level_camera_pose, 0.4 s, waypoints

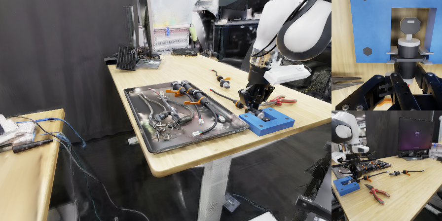R 298 326 581, -1 100 5, -93 1 -36, 27. Camera 346, -1 48 88, 100 3 0
R575582395499600505407501464027

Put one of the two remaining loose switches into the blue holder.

R574582395500600504407501464040
